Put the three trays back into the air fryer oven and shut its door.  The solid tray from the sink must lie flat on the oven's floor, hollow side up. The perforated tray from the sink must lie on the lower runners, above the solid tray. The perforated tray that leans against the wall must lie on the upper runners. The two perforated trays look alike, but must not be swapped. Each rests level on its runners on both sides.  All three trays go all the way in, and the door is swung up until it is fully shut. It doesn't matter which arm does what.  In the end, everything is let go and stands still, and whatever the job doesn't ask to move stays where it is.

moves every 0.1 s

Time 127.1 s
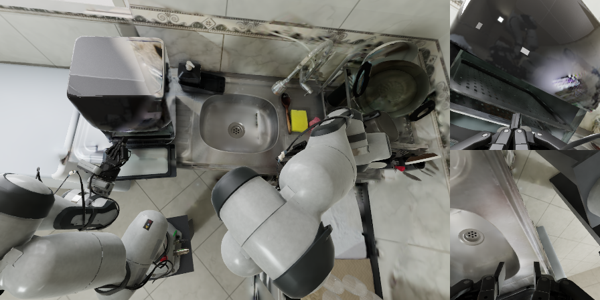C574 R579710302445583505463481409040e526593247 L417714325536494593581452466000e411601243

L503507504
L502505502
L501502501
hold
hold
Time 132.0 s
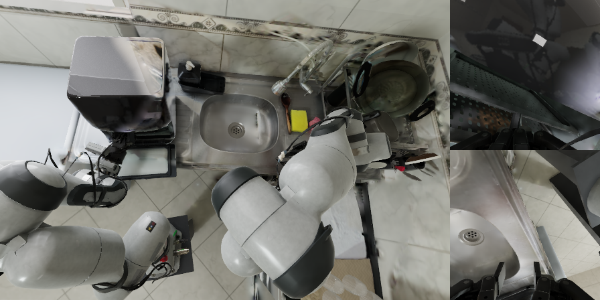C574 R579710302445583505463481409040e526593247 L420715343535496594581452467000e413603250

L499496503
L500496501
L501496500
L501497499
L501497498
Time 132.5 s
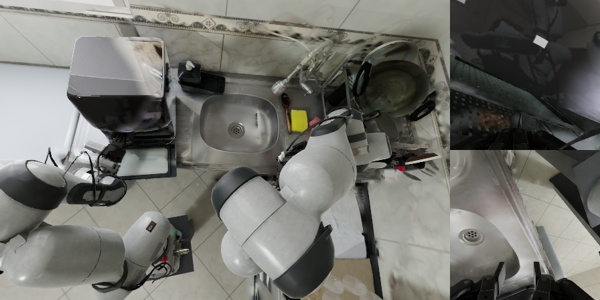C574 R579710302445583505463481409040e526593247 L419715344535495593581453467000e413603251

L501498498
L501498498
L501498498
L501498498
L501498498
L501498498
L501498498
L501498498
L500499498
L500499498
L500499498
L499499498
L499498499
L499498499
L498499499
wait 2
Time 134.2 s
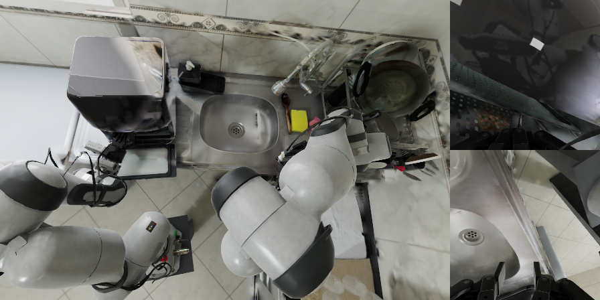C574 R579710302445583505463481409040e526593247 L420714344535495593581452467000e413603250

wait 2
L498505500
L499509500
L499513500
L500517501
L500517501
L500515502
L500513494
L499511487
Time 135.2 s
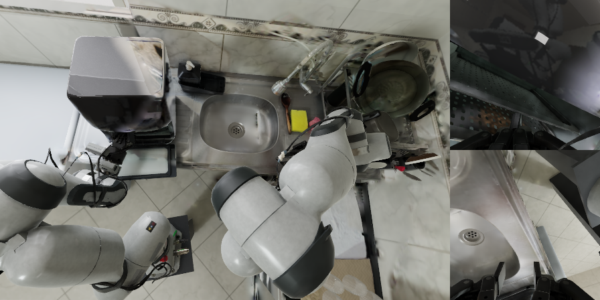C574 R579710302445583505463481409040e526593247 L419716343534495594581452468000e412603250

L500511479
L502510472
L503506464
L502501458
L501497457
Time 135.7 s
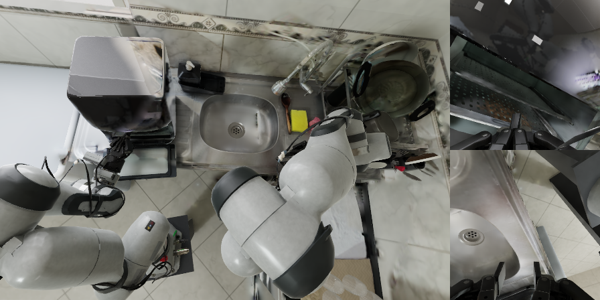C574 R579710302445583505463481409040e526593247 L418717334533495594581451468000e410603248

L501493457
L503493469501502502500
L505495481500502503500
L507498490500503503500
L509501494500504502500
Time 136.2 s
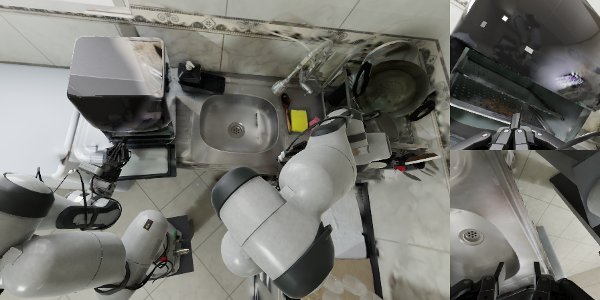C574 R579710302445583505463481409040e526593247 L416714325532494594582452469000e411601243

L508503495500504502500
L508504495500503502500
L505504496
L503504497
L501503498
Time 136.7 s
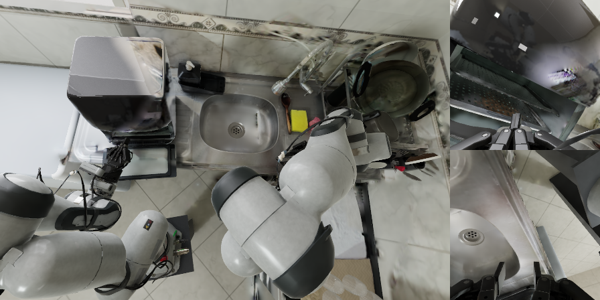C574 R579710302445583505463481409040e526593247 L418714324535494594582453467000e412601243

L500503499
L500503500
L500503500
L500503500
L500503500
L499502500
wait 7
L498499486
L497498472500501500500
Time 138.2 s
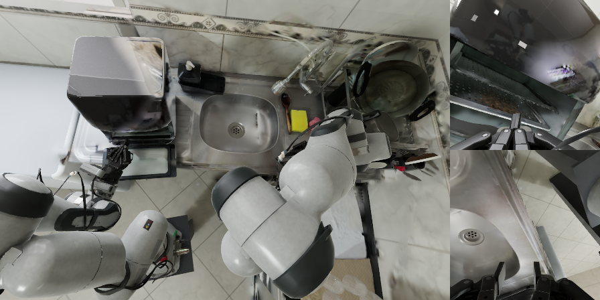C574 R579710302445583505463481409040e526593247 L418716322536495593582453466000e411601242

L494497451500502499500
L491496436
L489496427502500499500
L489499424503500499500
L489507426503500498500
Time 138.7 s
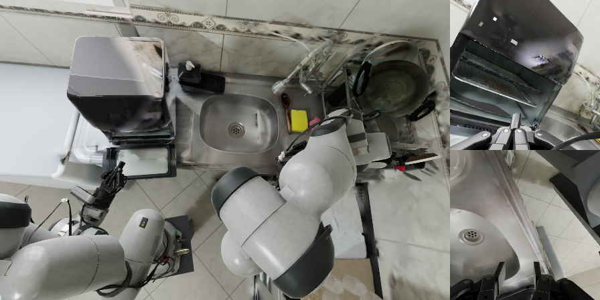C574 R579710302445583505463481409040e526593247 L415717296540497592580453463000e406602232

L488515430504501498500
L486527435504502498500
L484538439504502497500
L483552449504503497500
L484562456504503497500e436573476
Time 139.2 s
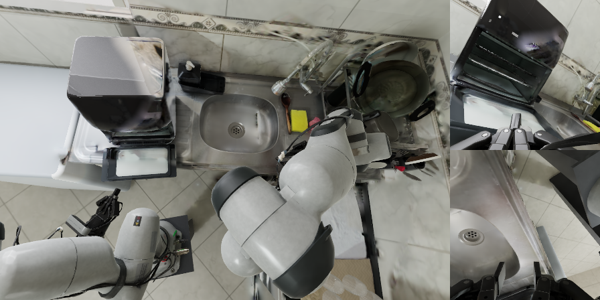C574 R579710302445583505463481409040e526593247 L410728271541496591580454462000e392614223

L485571475504503497500e440580476
L486576491504503497500
L488567517504502498500
L491556537503503499500e472558494
L492535549e485534499
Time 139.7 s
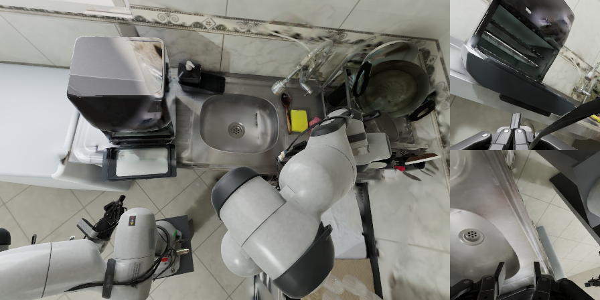C574 R579710302445583505463481409040e526593247 L407753269544492589577453458000e375638217

L490517553
L488503548
L488497544
L489496541498498499500e503493499
L491497540498498499500e502493498
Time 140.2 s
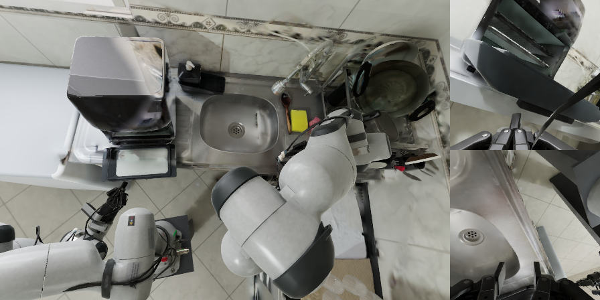C574 R579710302445583505463481409040e526593247 L406756285545490589577455455000e373643219

L492496531498498498500
L491495520498497498500
L492496511498497498500
L492496508498497498500
L492496508498497498500
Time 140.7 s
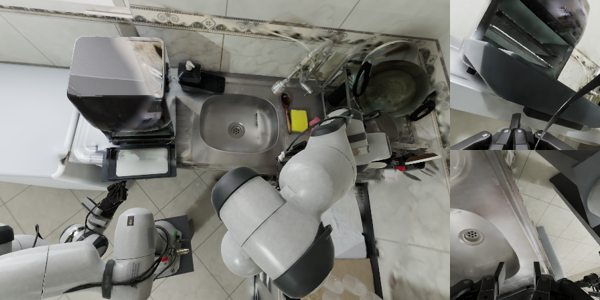C574 R579710302445583505463481409040e526593247 L405756289545490589577455455000e373643219

L493496508498497498500
L494496508498498498500
L497496506
L499496503
L500497500
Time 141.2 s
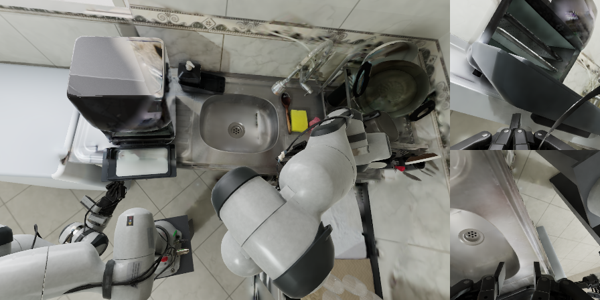C574 R579710302445583505463481409040e526593247 L403756291543490590577453458000e373643218

L501497499
L502498499
L502499499
hold
hold
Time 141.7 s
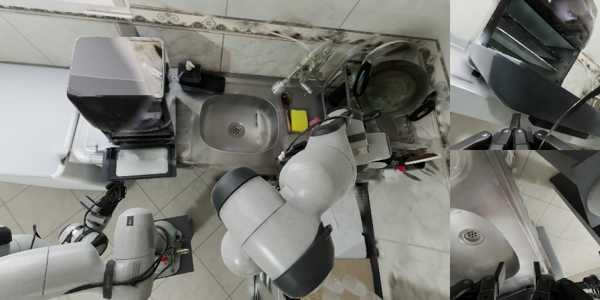C574 R579710302445583505463481409040e526593247 L404755291543491590577452458000e374641218

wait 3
L500487499500499501500
L500472498
L500456500500497501500
L500444502500497501500e528446490
L499437508501496500500e533441491
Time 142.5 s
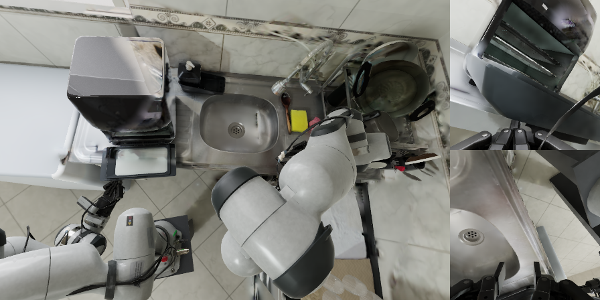C574 R579710302445583505463481409040e526593247 L403747291541493591579453460000e378633218

L499432514501496499500
L499433521502496499500
L499435527502496499500
L499439535502497500500
L499442540502497500500
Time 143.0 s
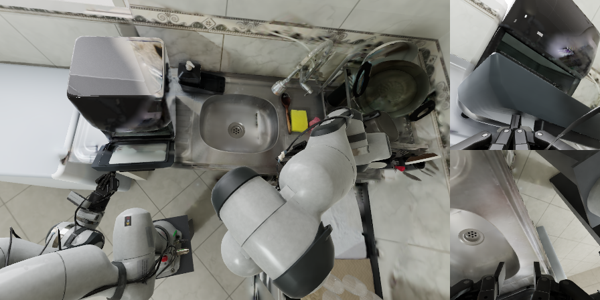C574 R579710302445583505463481409040e526593247 L402729298535494593581453466000e390615218

L498447545503497500500
L498453549503498499500
L499462548503499499500
L499469546502500500500
L500478539
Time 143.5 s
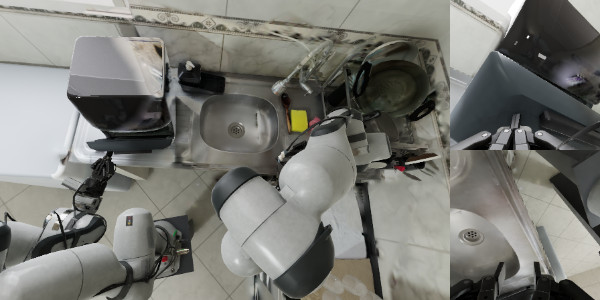C574 R579710302445583505463481409040e526593247 L401717313530493595583452470000e400606224

L501484533502501500500
L501488529
L502491528
L502492528
L502492529
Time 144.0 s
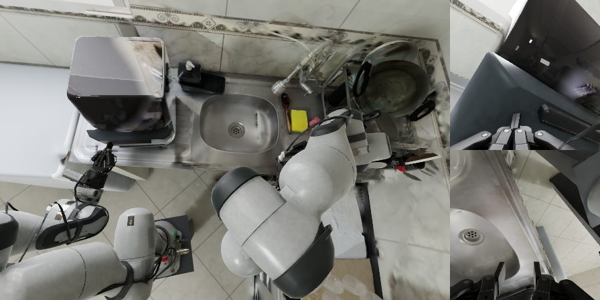C574 R579710302445583505463481409040e526593247 L402715320528493596583452472000e402604227

L501492525
L500493520
L498493516
L497493513
L497493513
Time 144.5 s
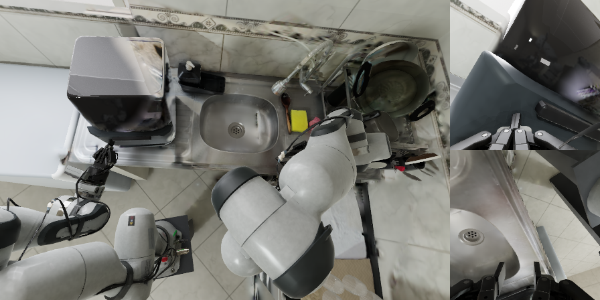C574 R579710302445583505463481409040e526593247 L403714322529493595583452471000e402604229

L497493513
L497494512
L497495509
L498497505
L498497504
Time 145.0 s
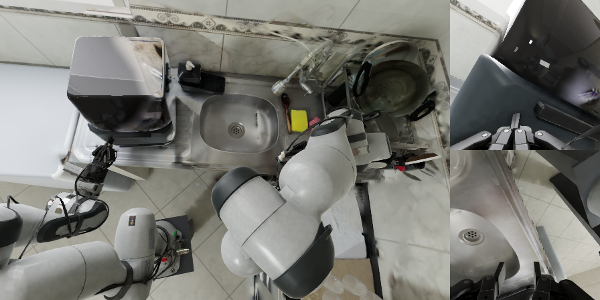C574 R579710302445583505463481409040e526593247 L402714324531492595583453470000e402604230

L498497504
L498497504
L498497504
L498497504
L498497504
L498497504
L498497504
L498497504
L497495493
L495493481
L493490466
L493487450
L493486439
L495485435
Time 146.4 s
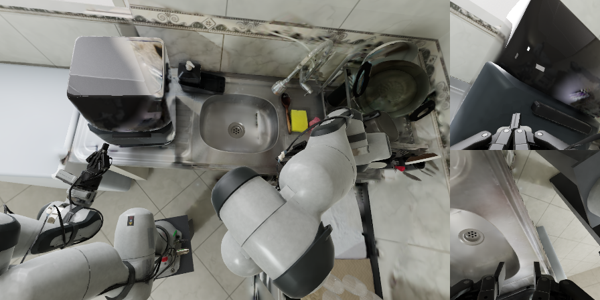C574 R579710302445583505463481409040e526593247 L399711315532492595583453469000e404602226

L500487441501498499540
L504488450501499499540
L507491465501499499539
L509493477501500499527
L510495485501501499515
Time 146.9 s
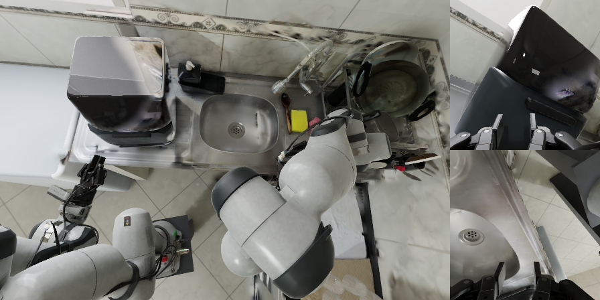C574 R579710302445583505463481409040e526593247 L396709303529492595583453470037e408600221

L511496487
L510497488
L510497488
L507497489
L504498491
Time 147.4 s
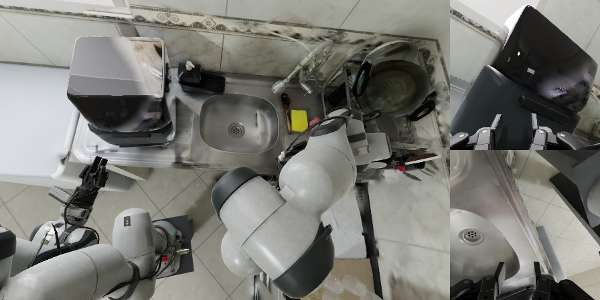C574 R579710302445583505463481409040e526593247 L399708302531491595582453469040e408600221

L501498494
L500499498
hold
hold
hold
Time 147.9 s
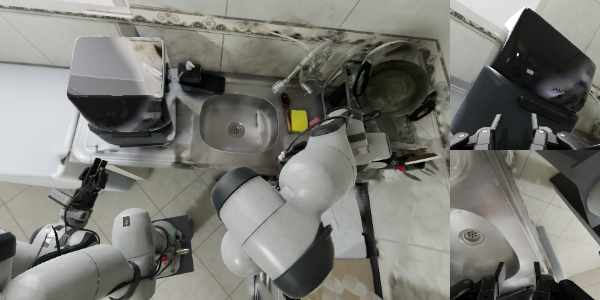C574 R579710302445583505463481409040e526593247 L399707300530491595582452469040e409599220

hold
hold
hold
hold
hold
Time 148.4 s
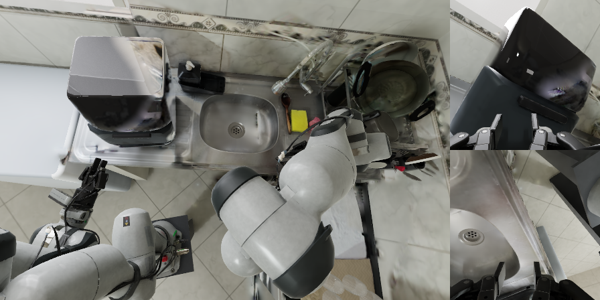C574 R579710302445583505463481409040e526593247 L399707300530491595582452469040e409599220

hold
hold
hold
hold
hold
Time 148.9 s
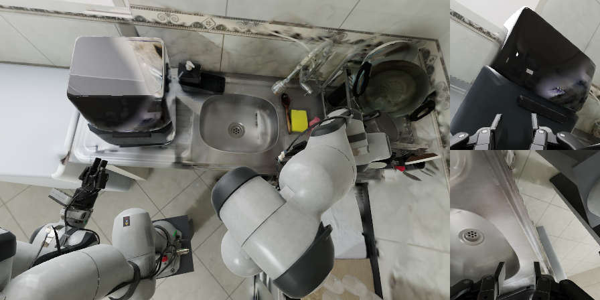C574 R579710302445583505463481409040e526593247 L399707300531491595583453469040e409599220

done
